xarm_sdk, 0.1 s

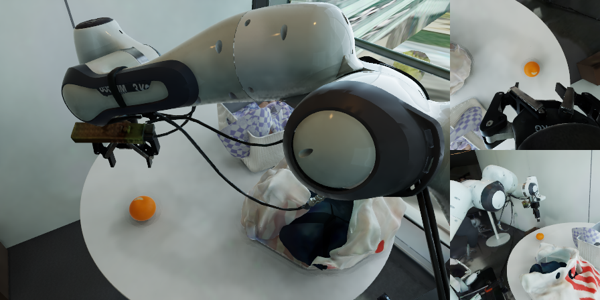R 668 369 197, -1 0 -100, 37 93 -1, 88. Camera 77 340 706, 72 -27 -64, -35 -94 0
arm.set_servo_cartesian([668.3, 369.4, 197.4, -179.6, -0.6, 158.2])
arm.set_gripper_position(850)

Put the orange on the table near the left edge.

arm.set_servo_cartesian([671.0, 371.2, 198.3, -179.6, -0.4, 158.2])
